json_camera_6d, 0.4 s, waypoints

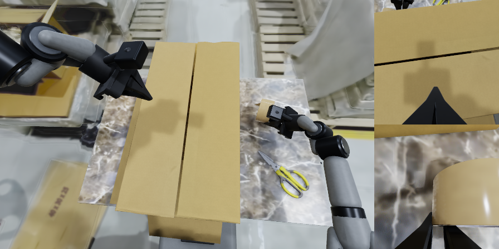R 317 -9 721, -47 -3 88, 34 -93 15, 12. L -90 -62 409, 67 45 60, -25 89 -38, 0. Camera 729, -7 -40 -91
{"right": {"position": [0.317, -0.009, 0.721], "rotation": [-0.814, -0.367, -0.451, 0.339, -0.929, 0.146], "gripper": 0.012}, "left": {"position": [-0.090, -0.062, 0.409], "rotation": [0.701, -0.104, -0.705, -0.253, 0.889, -0.383], "gripper": 0.000}}

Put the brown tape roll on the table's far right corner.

{"right": {"position": [0.350, -0.045, 0.712], "rotation": [-0.979, -0.035, -0.200, 0.018, -0.996, 0.086], "gripper": 0.000}, "left": {"position": [-0.089, -0.062, 0.409], "rotation": [0.701, -0.104, -0.706, -0.253, 0.888, -0.383], "gripper": 0.000}}
